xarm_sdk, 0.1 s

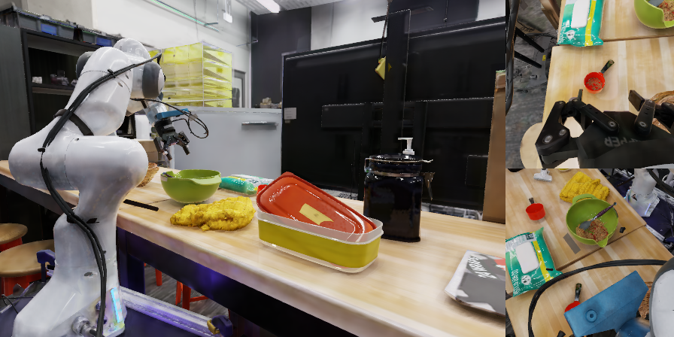R 619 263 109, 4 -52 -85, -96 21 -17, 89. Camera -394 -572 235, 89 44 -13, 44 -90 0
arm.set_servo_cartesian([618.9, 262.8, 108.9, -168.5, -29.5, -107.8])
arm.set_gripper_position(845)

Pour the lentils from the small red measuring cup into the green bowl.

arm.set_servo_cartesian([630.8, 262.7, 106.8, -167.2, -33.2, -98.5])
